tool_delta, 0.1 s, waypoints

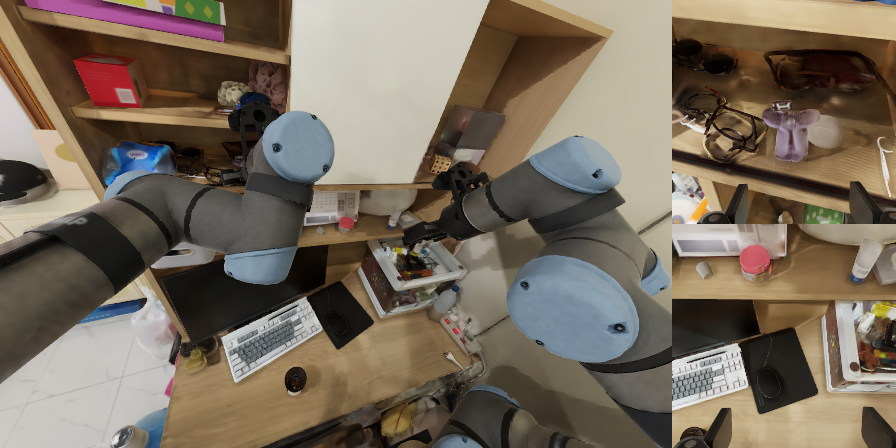R 256 326 394, -16 87 47, 95 1 31, 87. L -153 253 461, -42 54 73, 86 -3 52, 71. Camera 971, 10 61 79, 99 -15 0

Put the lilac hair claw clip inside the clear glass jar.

R500500500500500500501 L548500501505496501499
